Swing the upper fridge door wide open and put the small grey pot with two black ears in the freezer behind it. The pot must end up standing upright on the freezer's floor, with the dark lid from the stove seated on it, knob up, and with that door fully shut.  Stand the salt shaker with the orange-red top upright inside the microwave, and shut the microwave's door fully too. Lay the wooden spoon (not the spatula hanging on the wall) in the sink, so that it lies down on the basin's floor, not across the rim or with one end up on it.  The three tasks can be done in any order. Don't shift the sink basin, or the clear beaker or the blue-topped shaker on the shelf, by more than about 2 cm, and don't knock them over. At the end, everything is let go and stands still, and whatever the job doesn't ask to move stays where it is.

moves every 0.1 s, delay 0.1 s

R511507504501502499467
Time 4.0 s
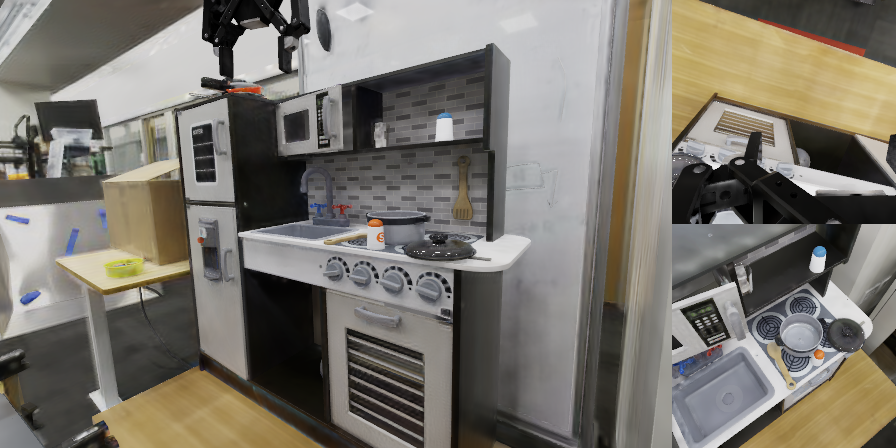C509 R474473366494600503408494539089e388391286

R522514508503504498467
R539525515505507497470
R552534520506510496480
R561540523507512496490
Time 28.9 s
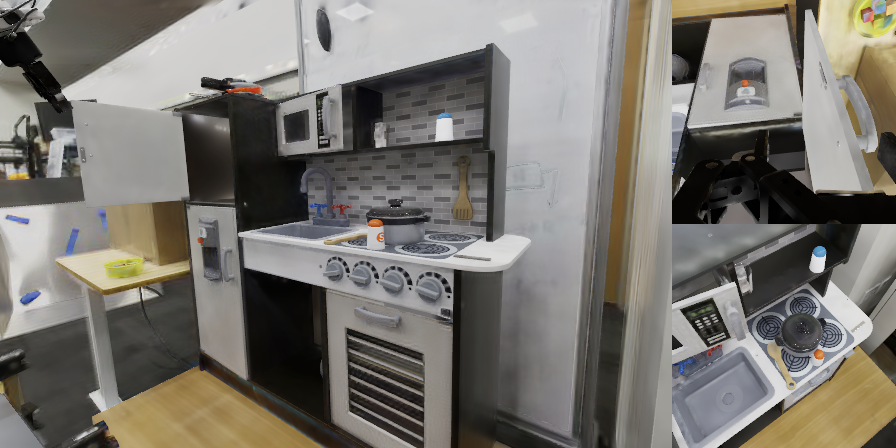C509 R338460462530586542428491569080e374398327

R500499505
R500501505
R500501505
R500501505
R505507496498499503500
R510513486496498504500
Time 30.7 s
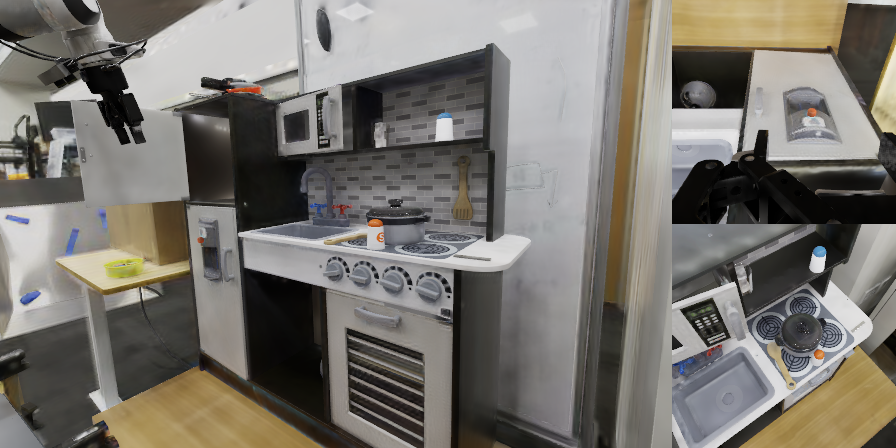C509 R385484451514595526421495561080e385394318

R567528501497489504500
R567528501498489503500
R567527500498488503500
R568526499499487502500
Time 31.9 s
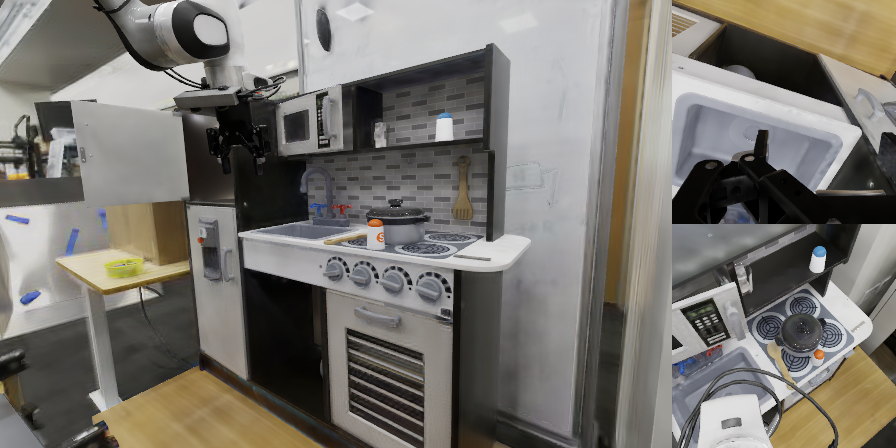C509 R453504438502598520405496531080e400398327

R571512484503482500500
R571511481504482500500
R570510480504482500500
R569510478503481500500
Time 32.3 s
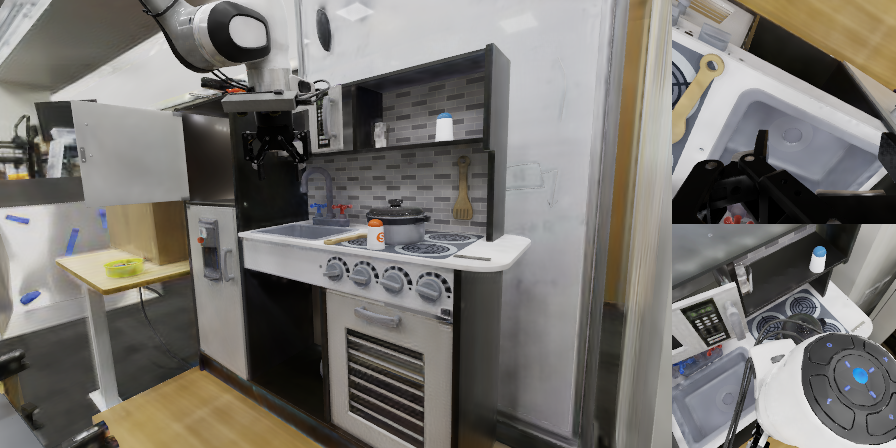C509 R472508431501598522402497517080e406400328

R569510478503481500500
R570510478503481501500
R570510479504481501500
R572510480505481501500
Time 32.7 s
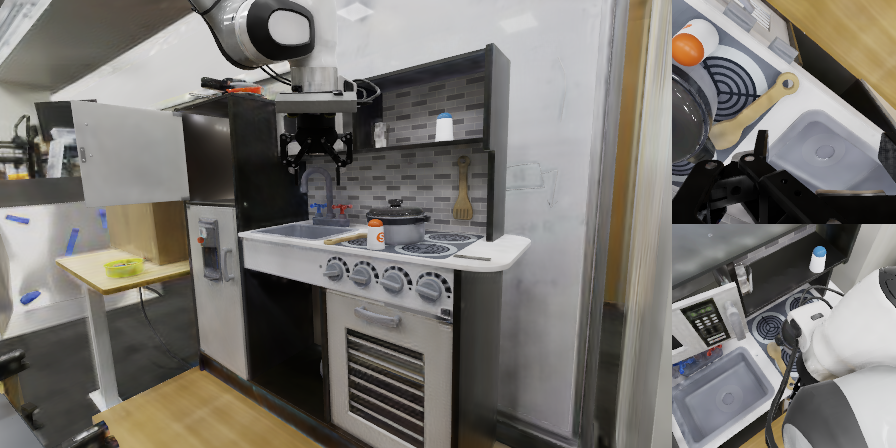C509 R496511420497597523400497499080e416404330

R573511482507479501500
R573511484509478502500
R572511489513477503500
R571510492515476504500
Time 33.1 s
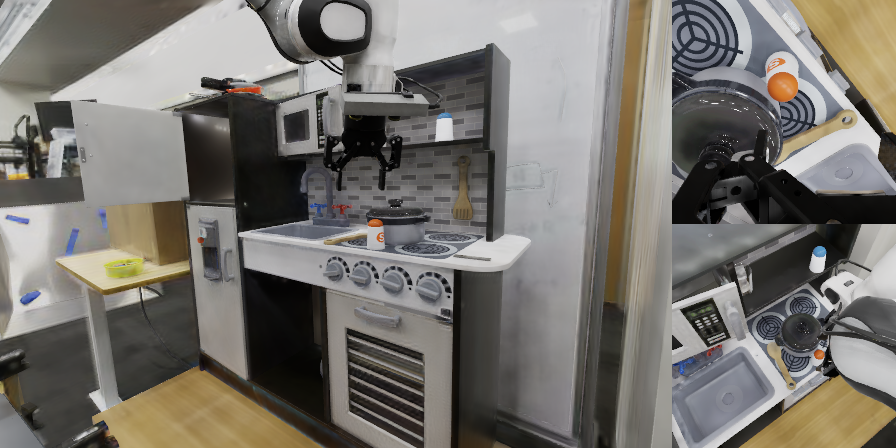C509 R516514411492596527402497480080e428411330

R566509497517476505500
R563508500518477505500
R553507505517480505500
R546506507516483504500
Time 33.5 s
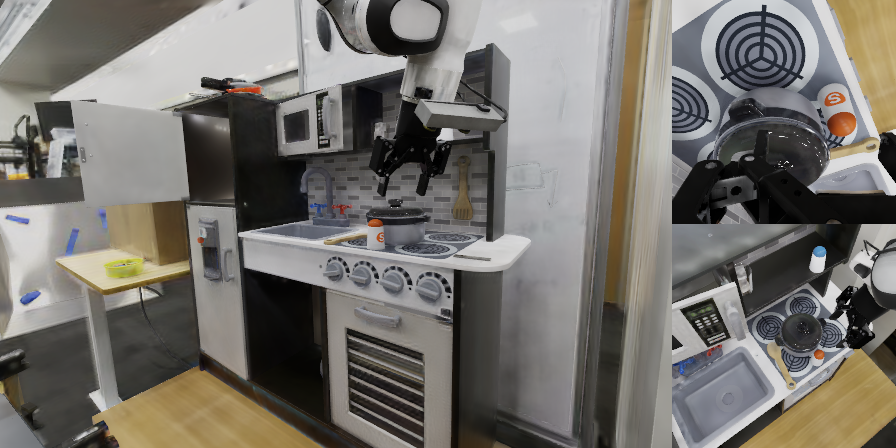C509 R531516405482592535408496462080e441421329

R535504510513486503500
R528502511512489502500
R522500511510491502500
R518499510509493501500
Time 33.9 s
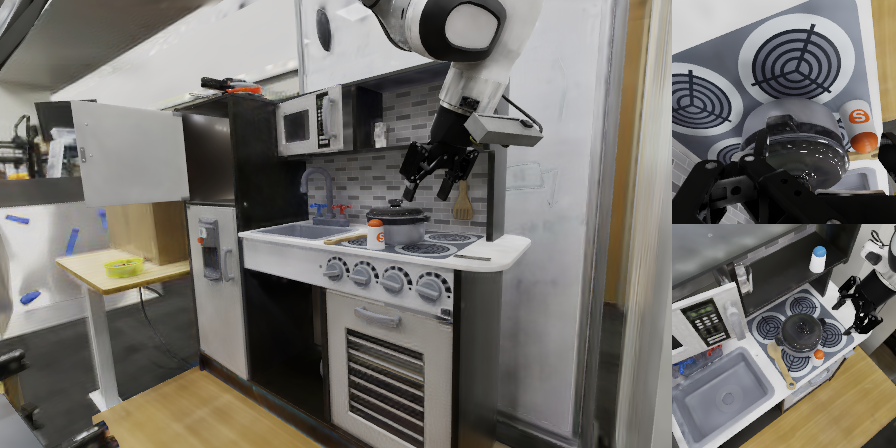C509 R541518405473587540413496451080e452435328

R513498509508495501500
R510498508507496500500
R506497507506497500500
R504497506506497500500
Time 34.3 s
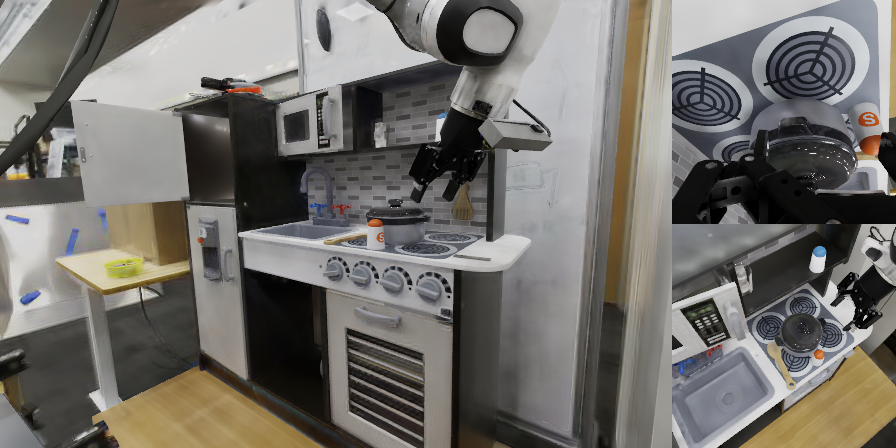C509 R543518405472587542414497448080e455441328

R503497505505498500500
R503497504505498501500
R503498503504498501500
R502499502503499500500
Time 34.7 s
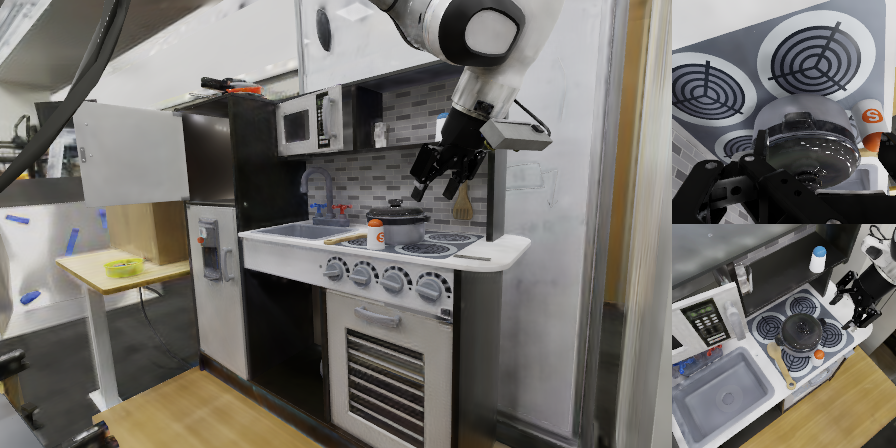C509 R544517406471585544415498447080e455442327

R502500501
hold
hold
hold
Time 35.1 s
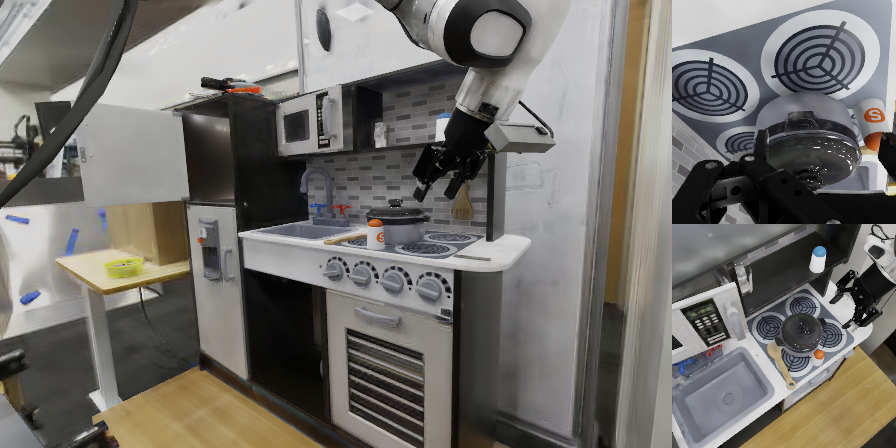C509 R544517407471584545416499446080e456443327

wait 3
R497510505
R494520509
R492528513
R490533515498501499500
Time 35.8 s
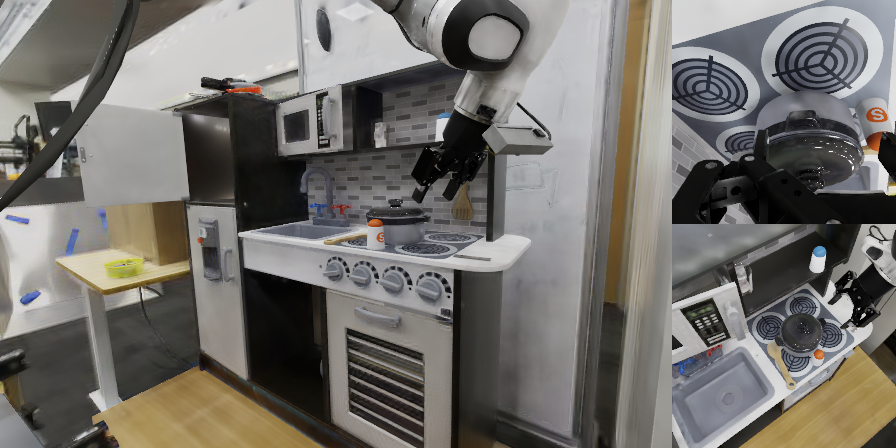C509 R544520408471584545416499446080e456444328

R491530513
R492524511
R494517507
R496512504
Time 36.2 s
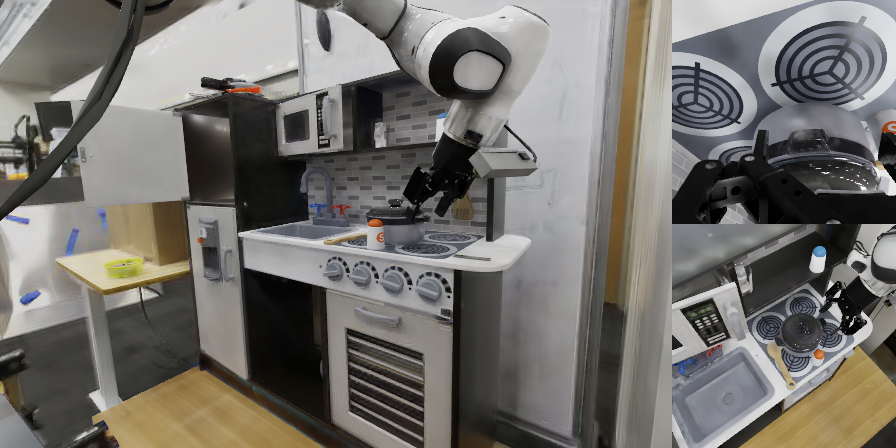C509 R541528412471585544416499446080e456446330

R497508501
R498505500
R498504500
R498503500
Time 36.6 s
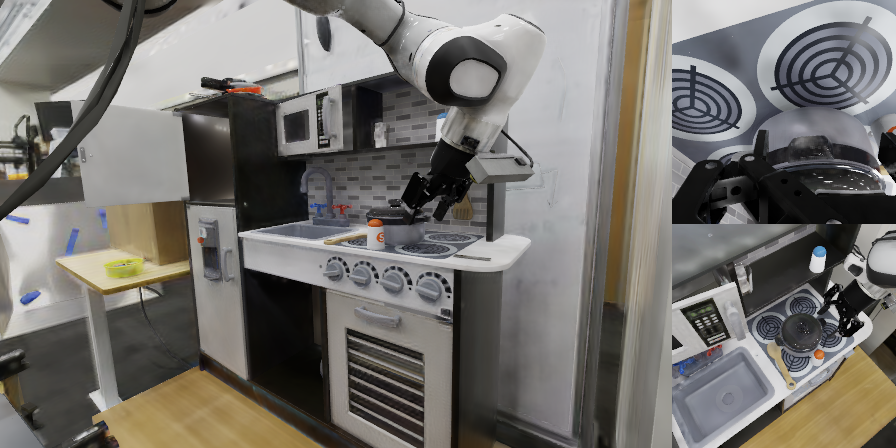C509 R541529413471585544416499446080e456446330

R498503500
R498503500
R498503500
R497501500
R498499500
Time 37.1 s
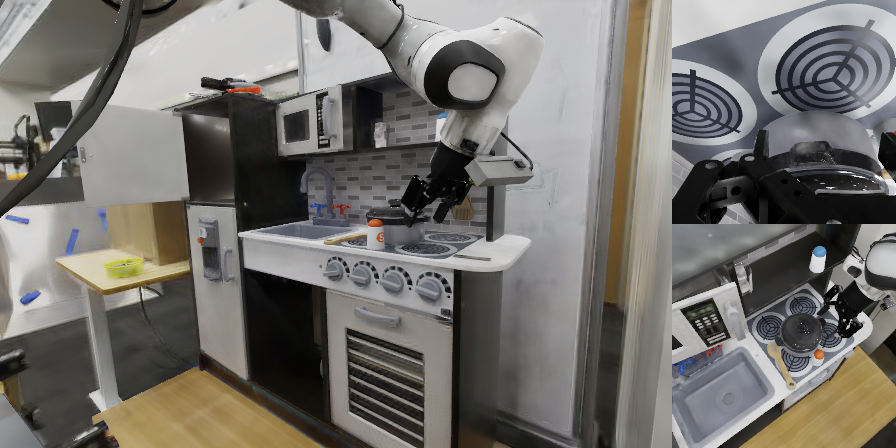C509 R541530413472585544415499447080e455446331

R498497499
R499496498
R499497498
R500498498
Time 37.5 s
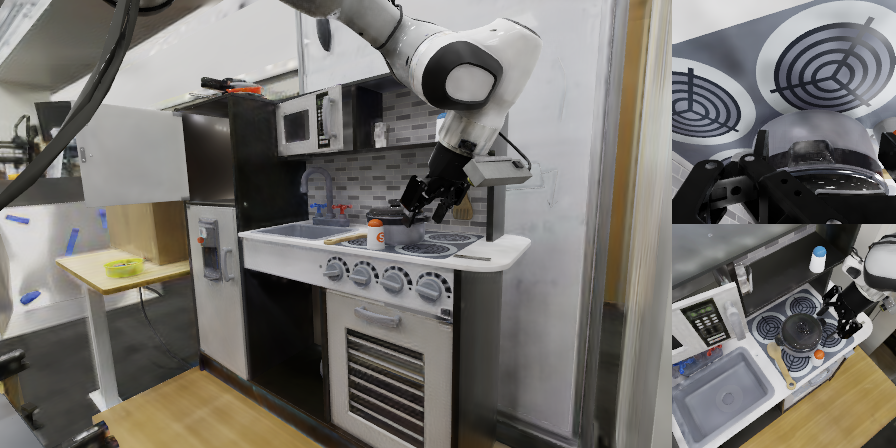C509 R540530413472585544415499447080e455445331

hold
hold
R501502499
hold
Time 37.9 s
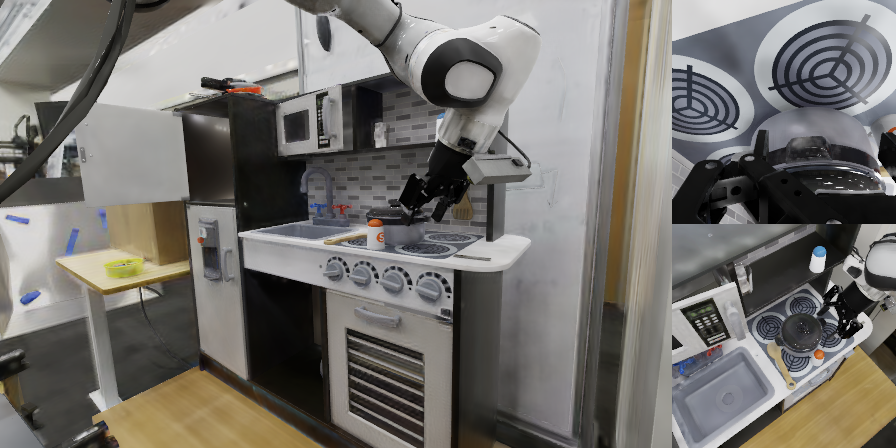C509 R540530413472585544415499447080e455445331

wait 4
R501500501501500499460
R501500501501500499460
R500500500501500500460
R499500500500500500460
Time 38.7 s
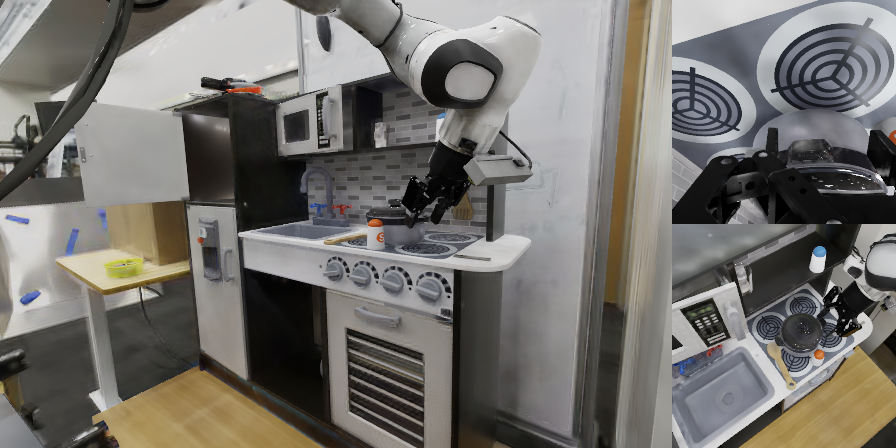C509 R541530413472585545415500447057e455445330

R499500500500500500460
R499499500500500500460
R499499500500499500464
R499500500500499500467
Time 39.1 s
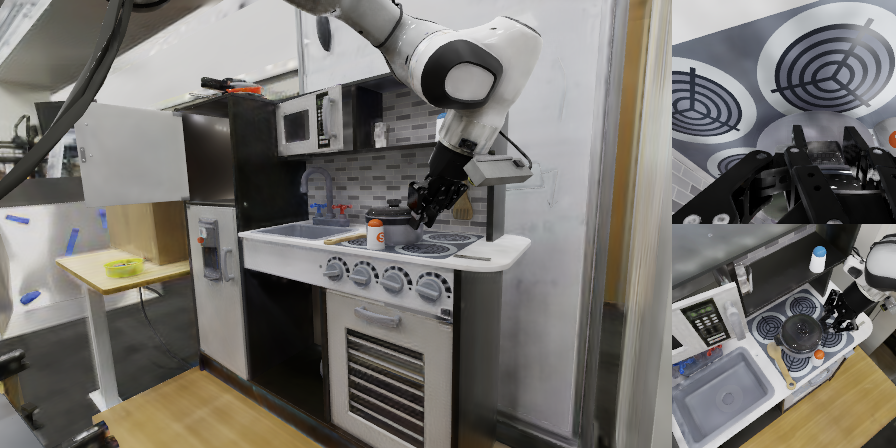C509 R541530413472585545415500447034e455445330

R499500500500499500467
R499500500500500500467
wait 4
R500490501
R501481501
R501469502
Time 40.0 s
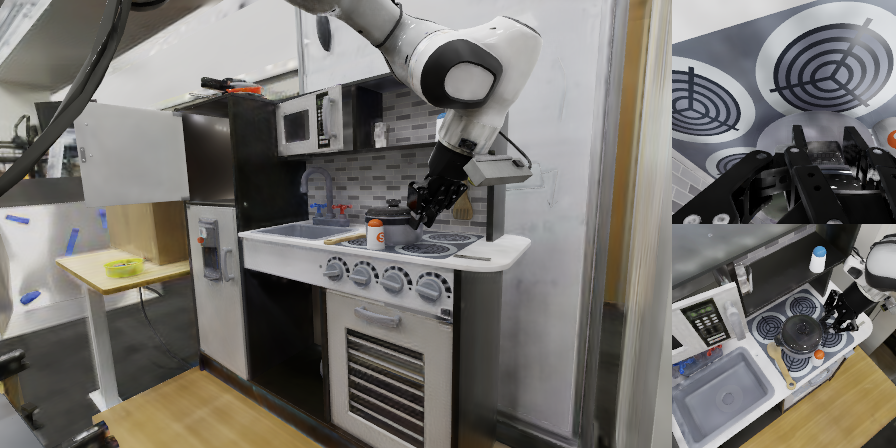C509 R541529413473585545415501447034e455444330

R501460501
R499454500
R498452499
R498465498498501503490
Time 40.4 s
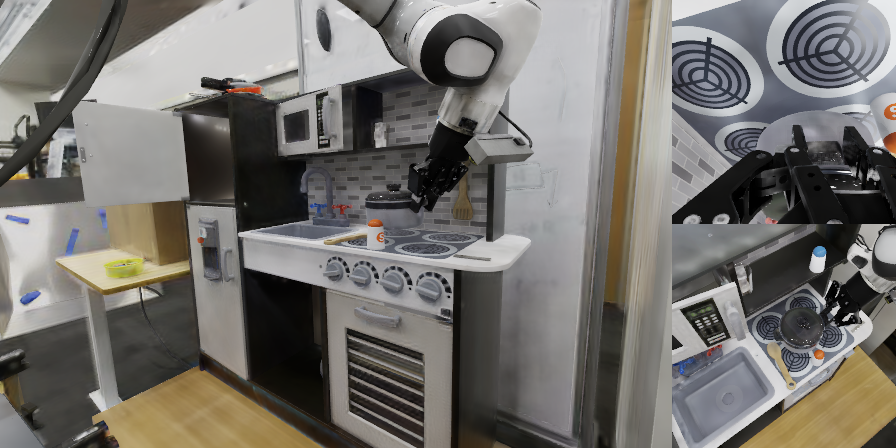C509 R541518414474585546416503446034e453440330

R500478497497501503490
R501491496497501503490
R503497496497502503490
R503499496497502502490
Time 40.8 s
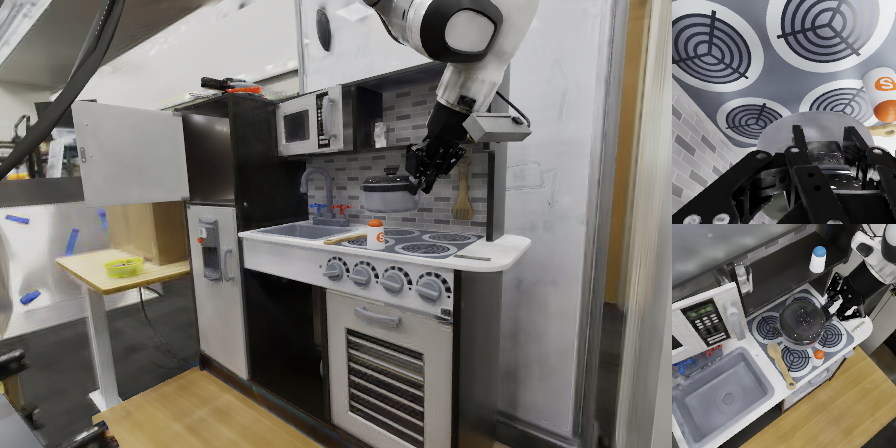C509 R540513414473584546416503445034e453438329

R504499497497502502490
R505498498
R506497501
R506495503
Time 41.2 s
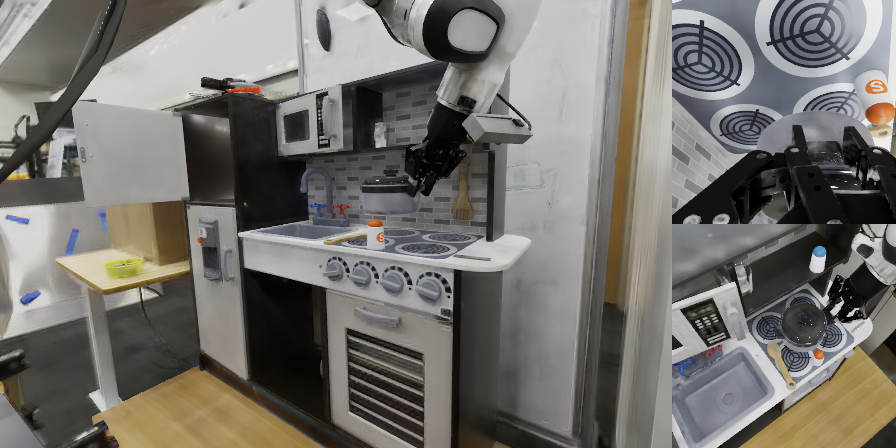C509 R539514412471585544415499447034e453439329

R505495503
R504495503
R502497502
hold
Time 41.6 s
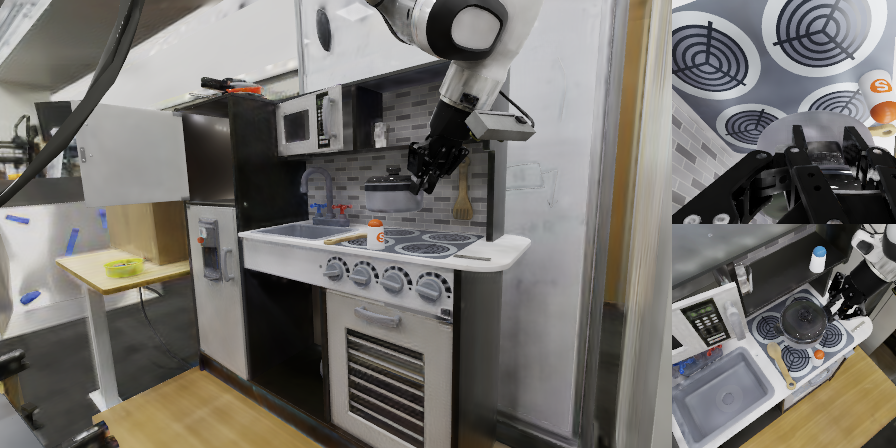C509 R541513413472585544415500447034e454440329

hold
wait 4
R495498497500504500490
R491496494500508500490
R486494491500513500490
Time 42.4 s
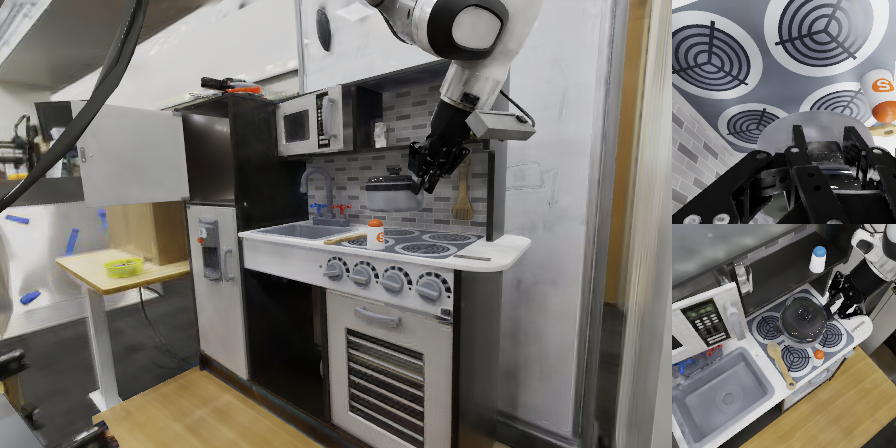C509 R541513413473585544414500448034e453438329

R480490488501516500490
R473486485501519500490
R468484482501522500490
R463484477501525500490
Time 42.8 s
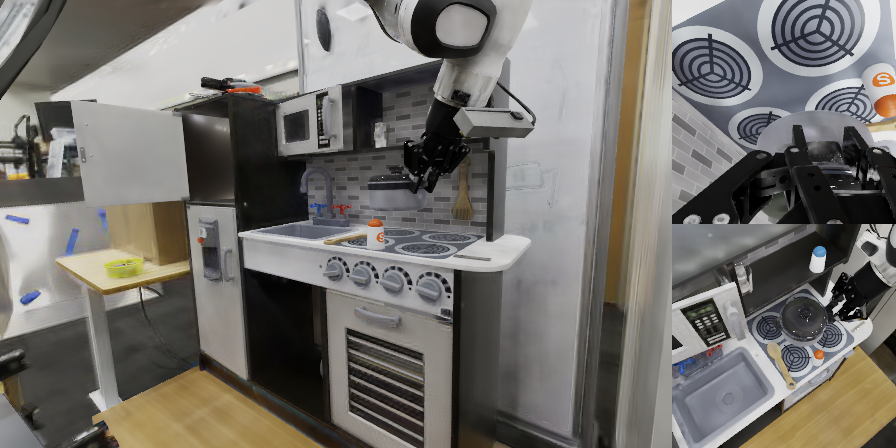C509 R539511412480585549408500462034e447428327

R460485473500527500490
R458485468500529500490
R457485465499530500490
R456485464500531499490
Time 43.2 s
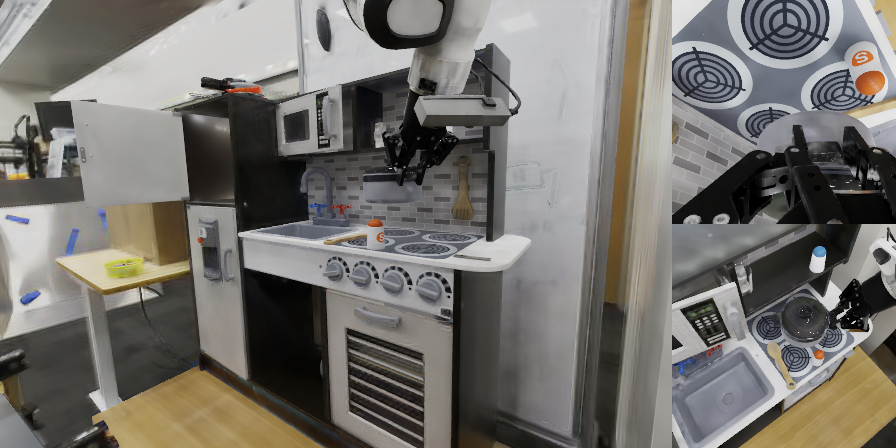C509 R532507409492585552401499486034e436414323

R456485464500531499490
R452486469500531499490
R449486474500531499490
R441488488500530499490
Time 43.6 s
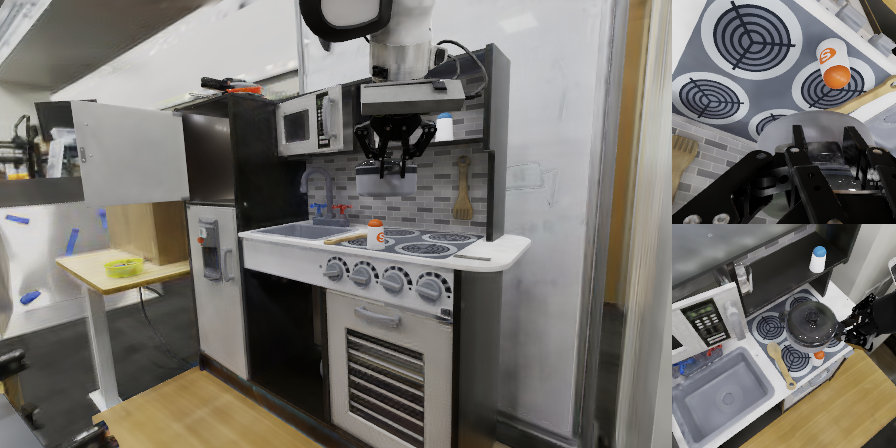C509 R523504404507585552401499514034e423403319

R434490501500529499490
R431495516500524499490
R431498526500520498490
R436501533500516498490
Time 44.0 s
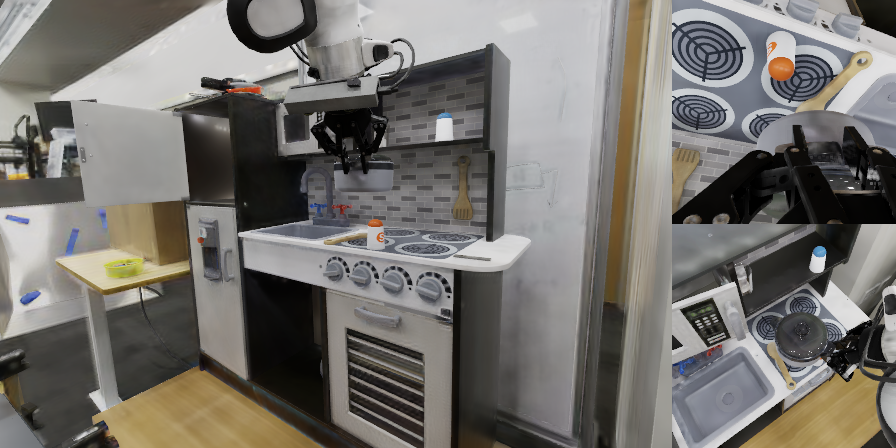C509 R507502411517585549407499536034e412398318

R441502535500513498490
R445502533500511498490
R447501530501510497490
R447501524501509497490
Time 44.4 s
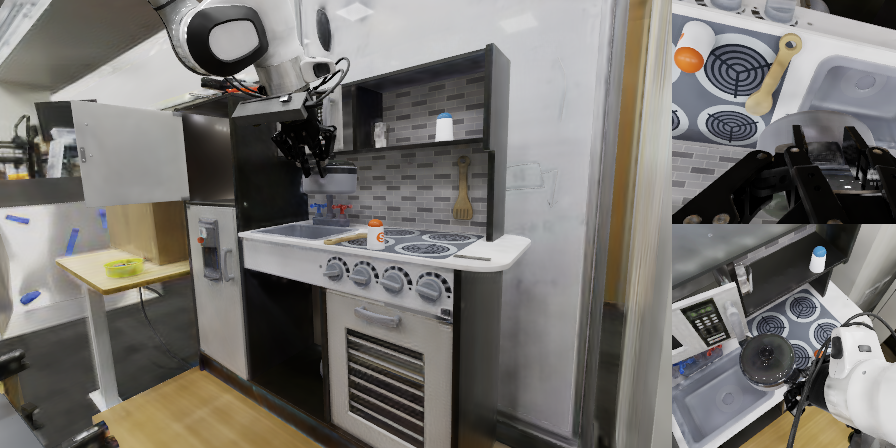C509 R486503428523586545412499547034e405397321

R447501520501508498490
R444500513502507498490
R442497508502506498490
R437495501503505499490
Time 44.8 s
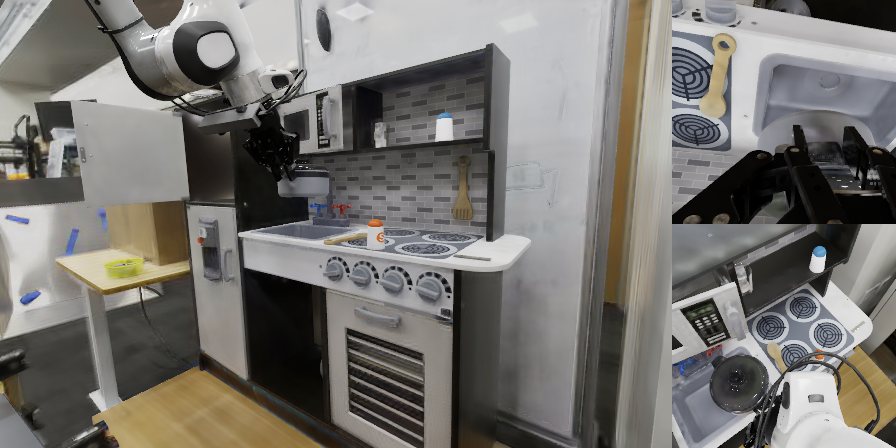C509 R471505436527586543414501551034e402397322

R433493495503504500490
R427492488504503500490
R424491483503502501490
R421492479503502501490
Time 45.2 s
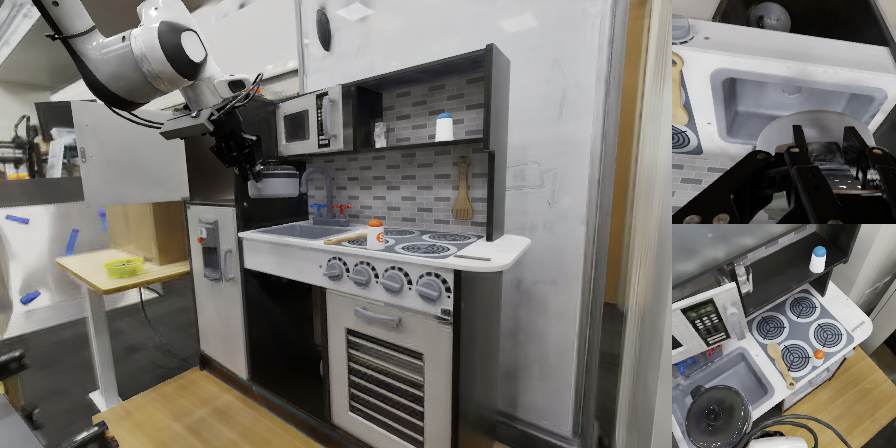C509 R451505440530586542416503554034e397395320

R420492476
R420492475
R420492475
R421492475
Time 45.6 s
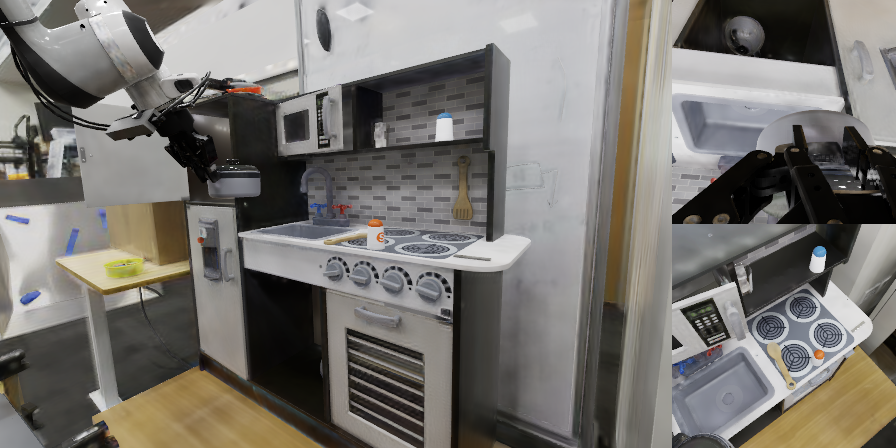C509 R424504438530585544416501554034e392393313

R421492476
R424493482
R426494488
R442496506500503500490
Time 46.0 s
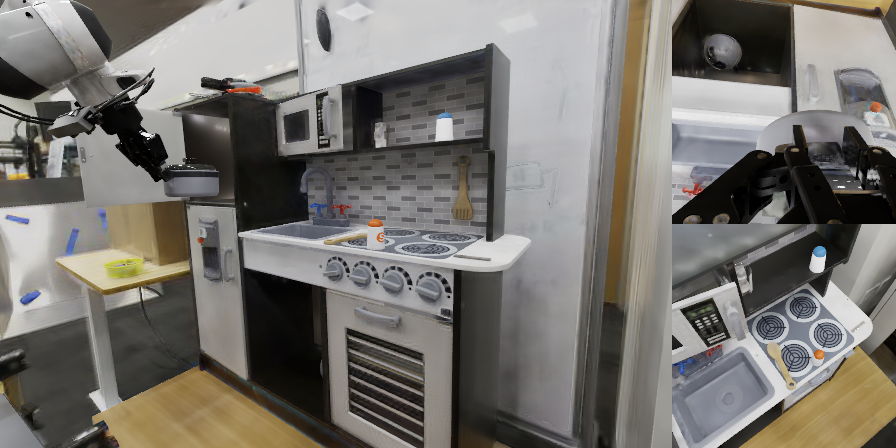C509 R399502436529585544416500555034e388392309

R457498523500505500490
R482499547500506500490
R499504565500507500490
R512509577499508500490
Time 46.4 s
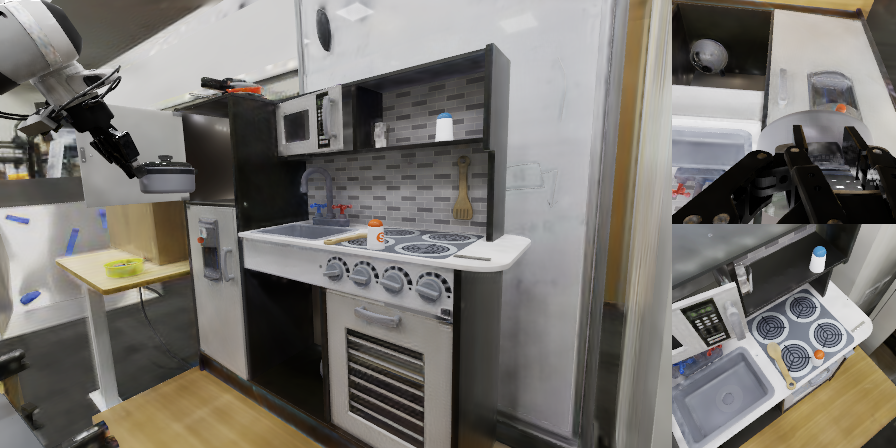C509 R389500444532584543419500558034e386393315

R518513582499508501490
R521514584498508501490
R523514583499507501490
R523512581498506501490
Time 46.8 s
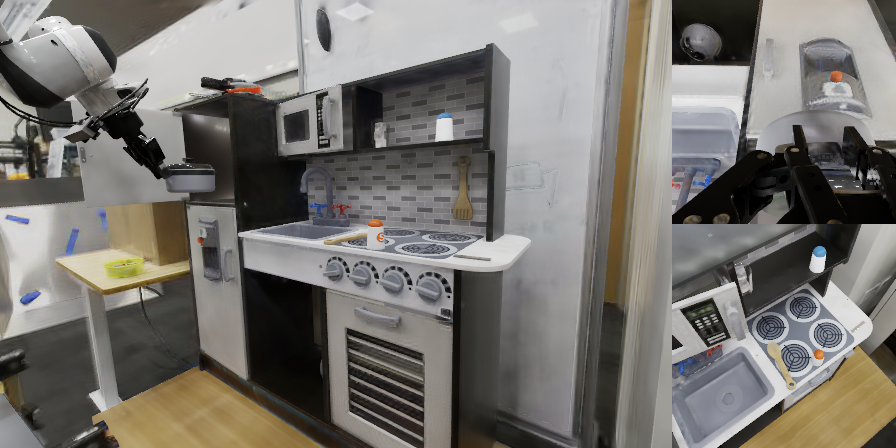C509 R394501464535584541424500565034e386399331

R522511578498505500490
R521509574498504500490
R519508571498504500490
R517508565498503500490
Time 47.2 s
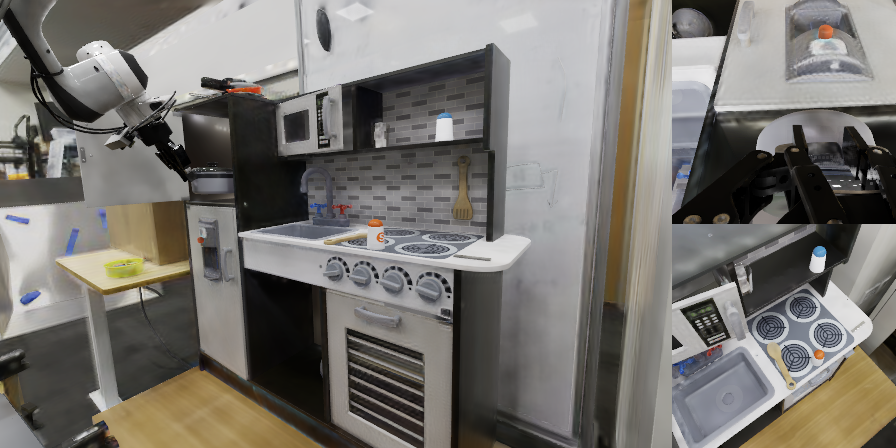C509 R401503485538584538429500570034e387411348

R516508562498502500490
R514510555498501500490
R513511551498501500490
R510515539
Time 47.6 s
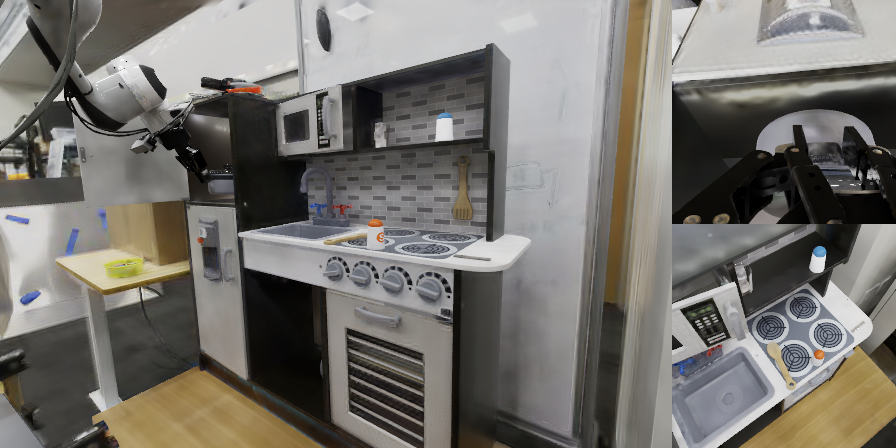C509 R406505502540585535433500575033e388425361

R508518529
R504518518499497500490
R502516510499497500490
R501509506498497500490
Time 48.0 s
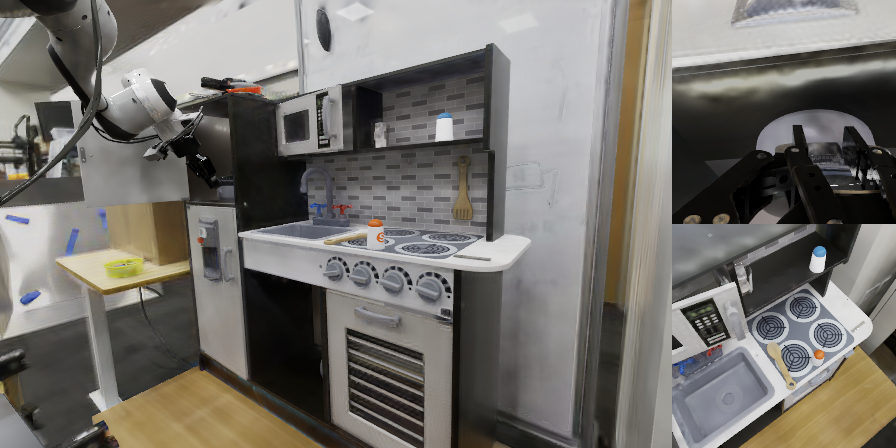C509 R408510508540585535435500576033e388434367

R500505503499497500490
R499504502498496500490
R499503501498496500490
R499503500498496500523
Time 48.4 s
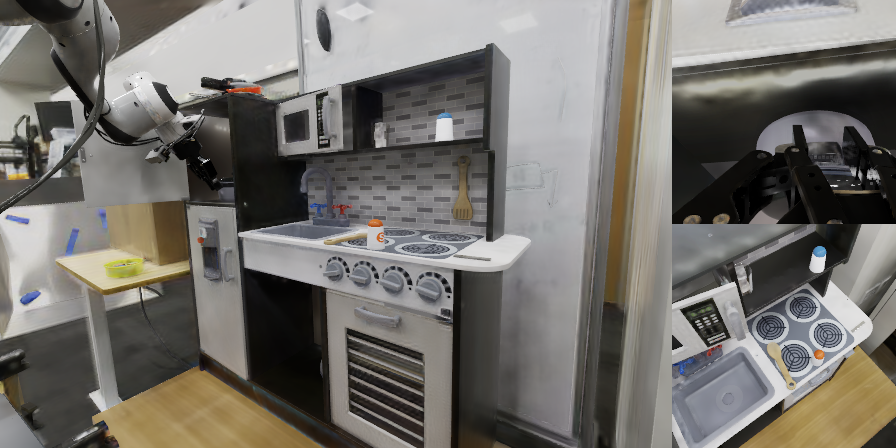C509 R408511509540584535435500576033e388436368

R499503500498497500523
R499503500498497500523
R498503500499498500516
R498503500500499500506
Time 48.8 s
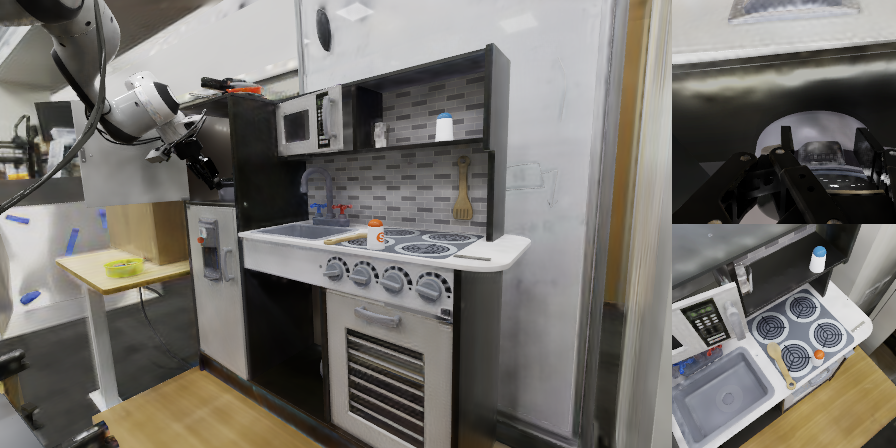C509 R409511509539585535433501574057e388436368

R498502501
R498501501
hold
hold
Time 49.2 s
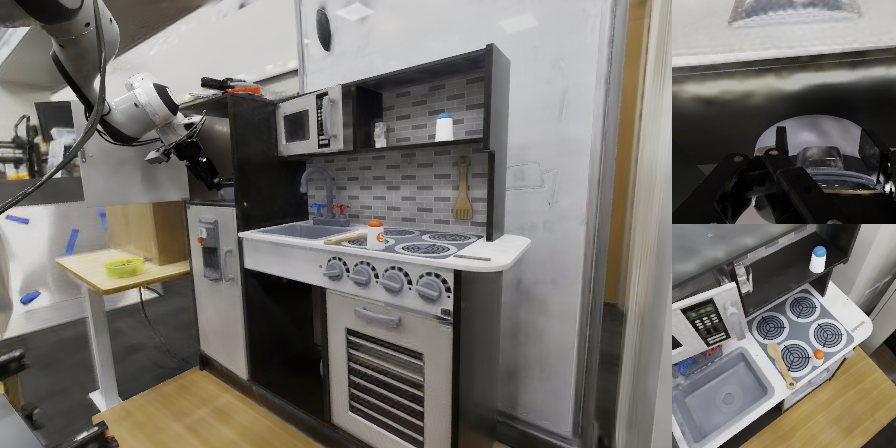C509 R408512509539585535432501574056e388436368

hold
hold
hold
hold
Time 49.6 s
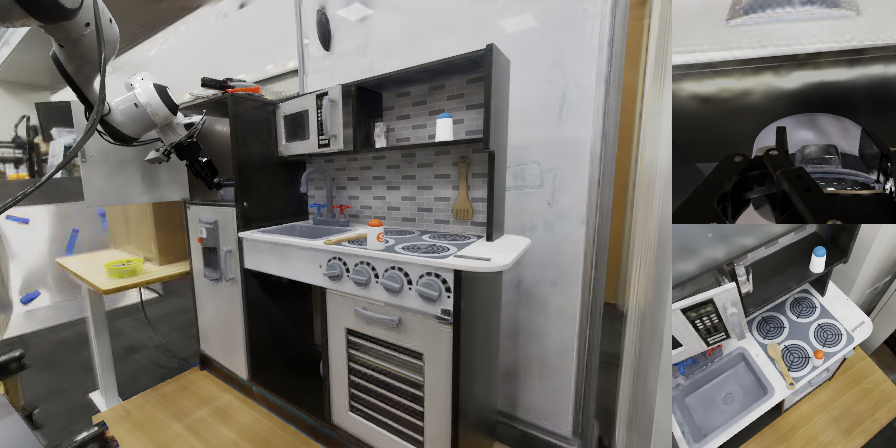C509 R408511509539585535432501573056e388436368

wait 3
R490499489502500498500
R479497480504500496500
R467495464505501494533
R460491450505501492533
R455487435504502493530
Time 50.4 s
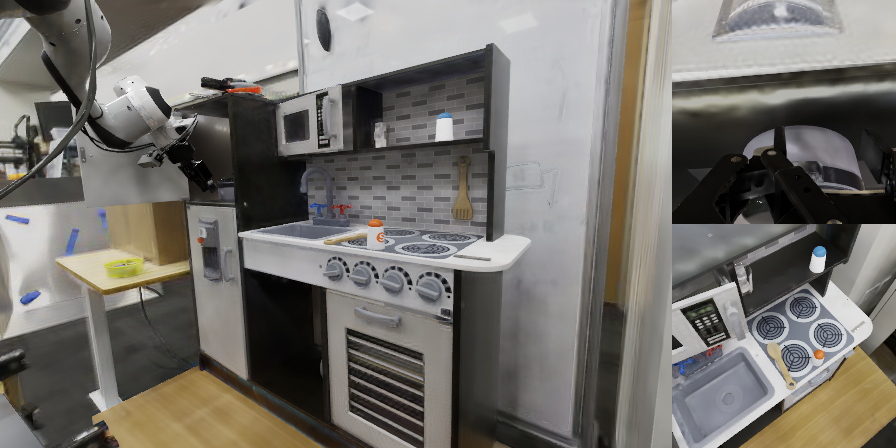C509 R400513507542581540431499573068e384431365

R455485425502502495521
R456485418501502497511
R457486415
R458487415501501498500
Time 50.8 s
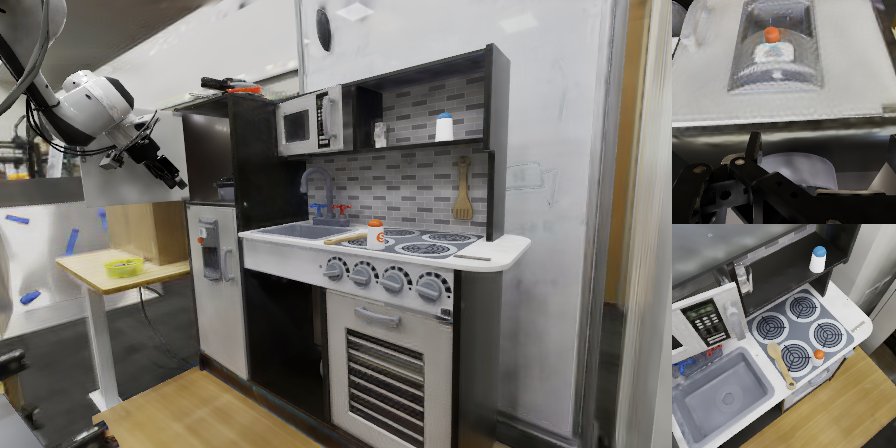C509 R384510490545579541432500574089e376418355

R458487415
R459488416
R459487417501501497500
R460486418501501496500
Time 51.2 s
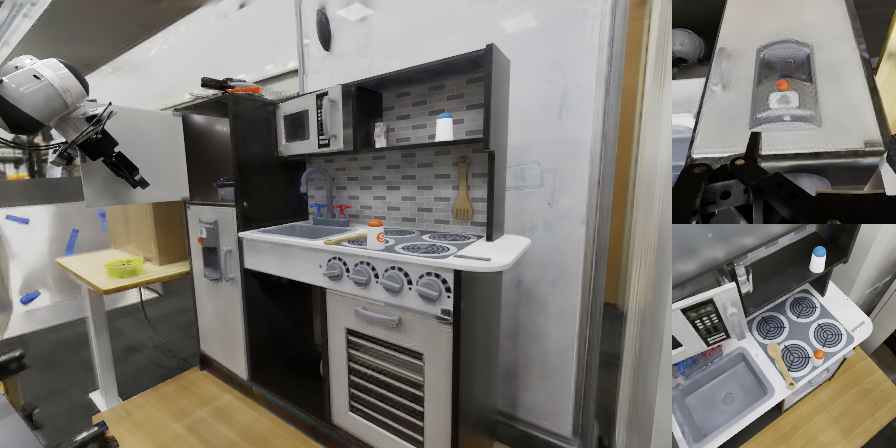C509 R368509471544579542432499573089e373407342

R458485420502501496500
R453485435502501495500
R449485450503502495500
R445487481504503494500
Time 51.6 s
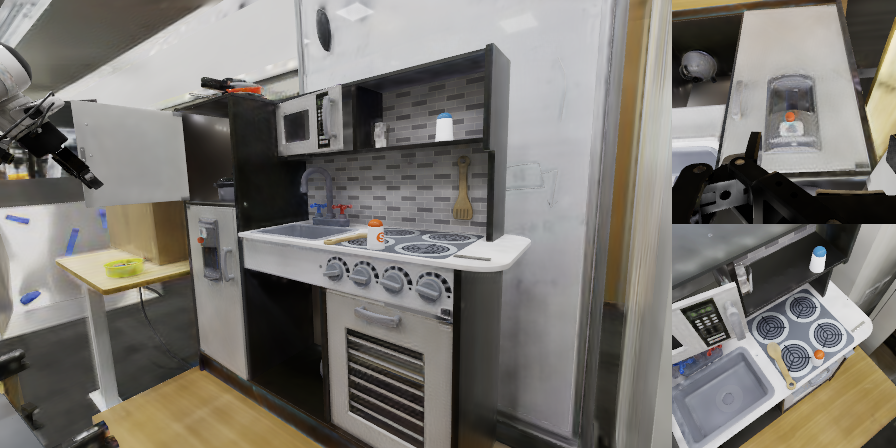C509 R351507452546579542432500574089e370402333

R442489506505503493500
R448491529505503493500
R452495545505504493500
R476499555505504494500
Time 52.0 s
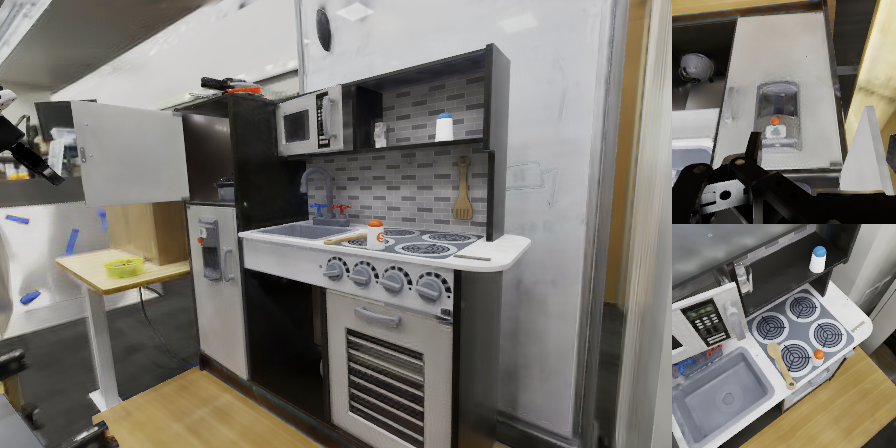C509 R335504454549575544433500574089e364405335

R497501559505503494500
R518500555504502494500
R531497551504500494500
R534494529502499494500
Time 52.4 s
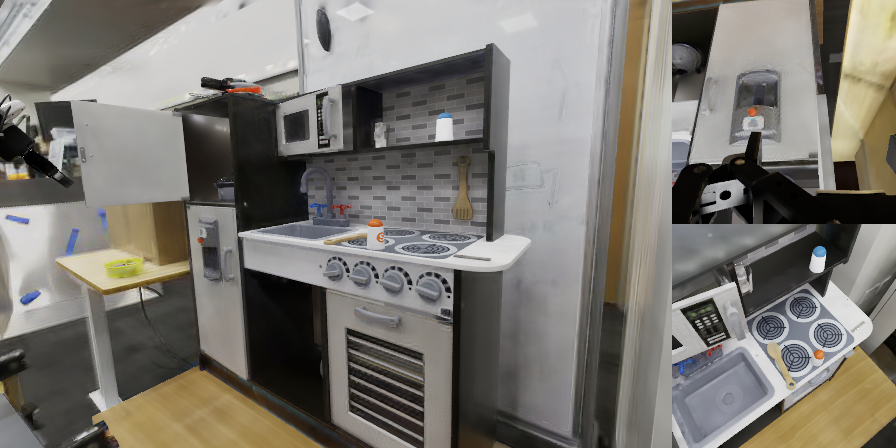C509 R336506468553572545436500576089e360412343

R531493509502497496500
R534492486501495497500
R541493469501494498500
R554491457500494498500
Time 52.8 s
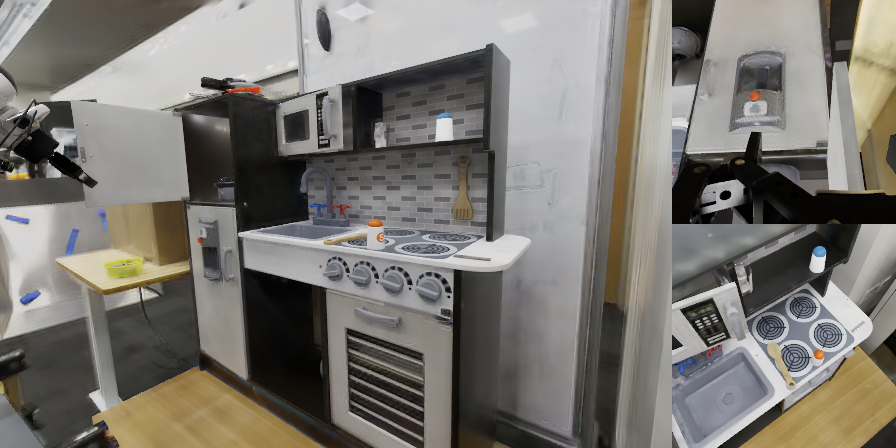C509 R345507470554571546435501576089e363411343

R563489452501494499500
R569489453501494500500
R572490455502494500500
R573491461502495500500
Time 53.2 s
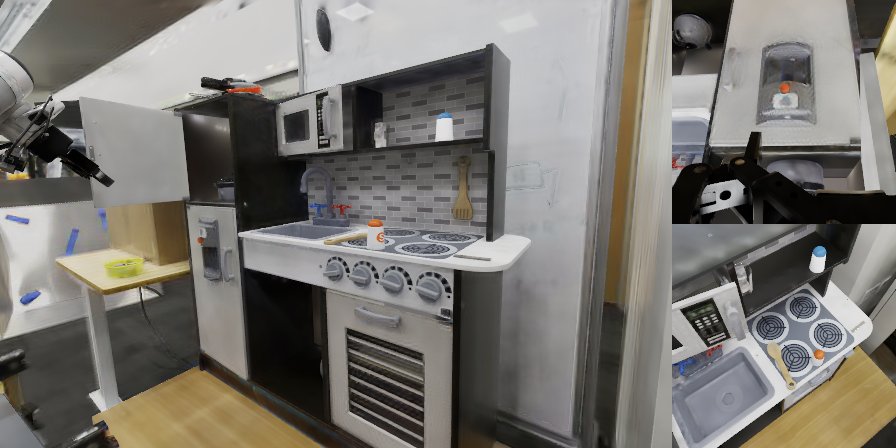C509 R364506461552570548431502572089e371403335

R572492466502495500500
R571492475501495500500
R570493481501494500500
R569493490501494500500
